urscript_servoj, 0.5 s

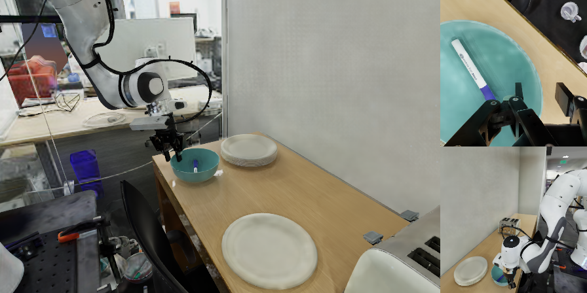R joints 50 35 -11 -119 -9 152 6, 468 339 58, 11 -15 -98, -65 74 -19, 45. Camera 266 -456 514, 39 80 -46, 90 -44 -1
servoj([0.8701, 0.6144, -0.1965, -2.0734, -0.1524, 2.6605, 0.1015])
rq_move(126)

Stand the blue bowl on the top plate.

servoj([0.8687, 0.6505, -0.1939, -2.0430, -0.1527, 2.6741, 0.1236])
rq_move(129)
